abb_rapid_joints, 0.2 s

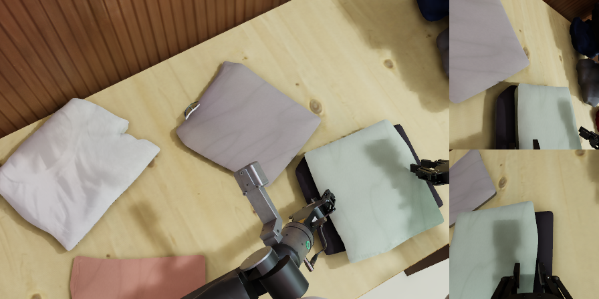R joints -66 36 48 -105 57 35 35, 229 -462 62, 64 29 -71, -4 -91 -40, 25. L joints -36 5 90 -97 -105 -9 49, 268 -254 60, 35 -68 -65, -14 -72 68, 25. Camera 109 41 1092, 31 -17 -94, -48 -88 0
T_ROB_R: MoveAbsJ [-66.3,36.4,48.4,-105.5,57.4,34.7,35.3], vmax, fine, tool0;
T_ROB_R: g_MoveTo 25.2;
T_ROB_L: MoveAbsJ [-36.1,4.7,89.8,-97.3,-104.9,-9.2,48.6], vmax, fine, tool0;
T_ROB_L: g_MoveTo 25.0;

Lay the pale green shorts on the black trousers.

T_ROB_R: MoveAbsJ [-66.3,36.5,48.5,-105.7,57.6,34.9,35.4], vmax, fine, tool0;
T_ROB_R: g_MoveTo 28.2;
T_ROB_L: MoveAbsJ [-36.1,4.6,89.8,-97.6,-105.0,-9.2,48.5], vmax, fine, tool0;
T_ROB_L: g_MoveTo 28.1;
